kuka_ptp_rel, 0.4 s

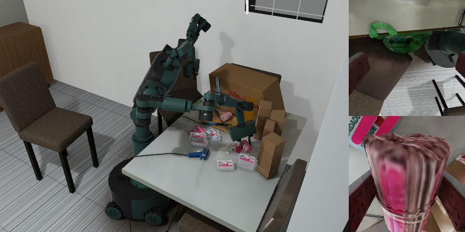R joints 25 92 143 47 -84 55 -61, 750 -171 65, 28 -10 -96, 87 44 21, 47. L joints -85 50 10 -149 -136 70 -70, 349 308 219, 2 -2 -100, -45 -89 1, 78. Base. Head -8 63. Camera 578 -1673 1271, -14 81 -56, 98 18 0

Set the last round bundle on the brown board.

R: PTP_REL {A1 4.98, A2 2.14, A3 -1.96, A4 11.35, A5 -0.96, A6 -0.88, A7 7.56}
R: GRIP(34.4)
L: GRIP(78.0)
